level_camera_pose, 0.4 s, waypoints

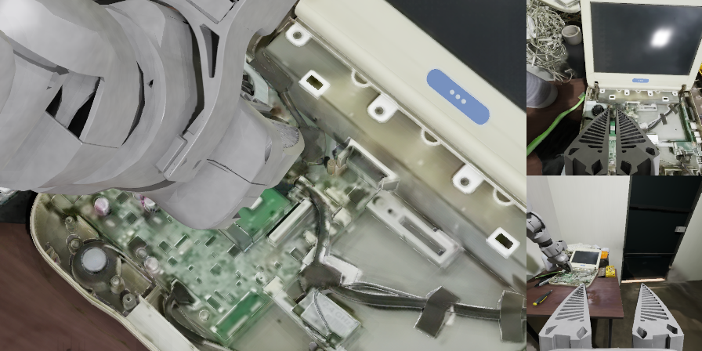R 43 591 -141, 57 34 75, 80 -3 -60, 119. L -3 765 337, 29 90 33, 75 0 -66, 11. Camera 804, 0 93 38, 100 1 0
R511648215557534575580497440119 L499691334529590533575500434011

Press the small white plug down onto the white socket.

L500690335529590533575500434011
